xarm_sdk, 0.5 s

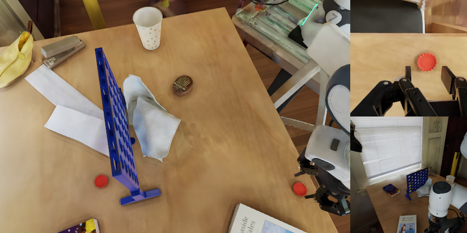R 436 220 43, 0 -1 -100, 48 88 -1, 47. Camera 714 81 587, -30 -32 -90, -73 68 -1
arm.set_servo_cartesian([436.3, 220.2, 42.6, -179.4, 0.0, 151.1])
arm.set_gripper_position(455)

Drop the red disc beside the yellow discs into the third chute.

arm.set_servo_cartesian([438.6, 223.2, 20.5, -180.0, -0.2, 150.8])
arm.set_gripper_position(448)
